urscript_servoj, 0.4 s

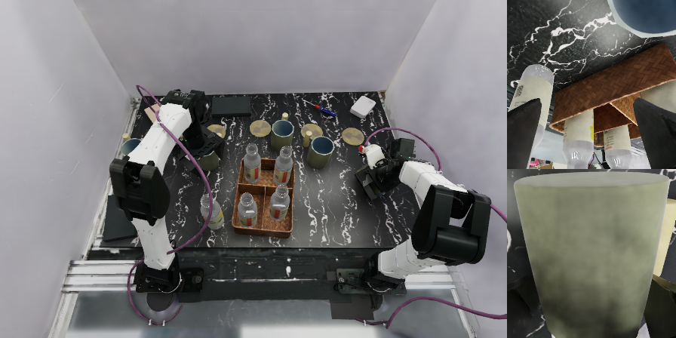R joints -13 91 51 -29 -6 -43, 308 -389 32, 37 0 -93, 47 -86 19, 90. L joints -14 112 106 -85 -1 -63, 332 199 144, -2 0 -100, 76 -65 -2, 90. Camera -98 44 853, 50 1 -86, 1 -100 -1
servoj([-0.2293, 1.5909, 0.8917, -0.5069, -0.1022, -0.7458]) # right
rq_move(2) # right
servoj([-0.2357, 1.9508, 1.8432, -1.4816, -0.0148, -1.0940]) # left
rq_move(1) # left

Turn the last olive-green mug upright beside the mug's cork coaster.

servoj([-0.4296, 1.4558, 0.6281, -0.0655, -0.5361, -0.8596]) # right
rq_move(0) # right
rq_move(0) # left
